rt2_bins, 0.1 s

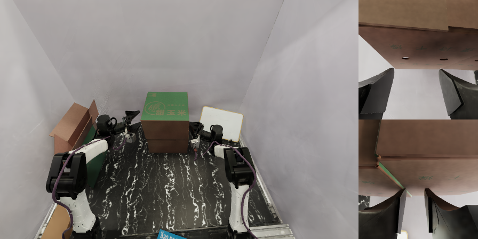R 550 -118 182, 39 92 -1, 1 1 100, 34. L 528 179 262, 45 -89 -2, -11 -3 -99, 76. Camera -78 -56 867, 71 0 -71, 2 -100 1

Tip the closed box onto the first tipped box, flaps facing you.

0 124 124 129 132 133 126 152 125 132 131 124 133 134 35
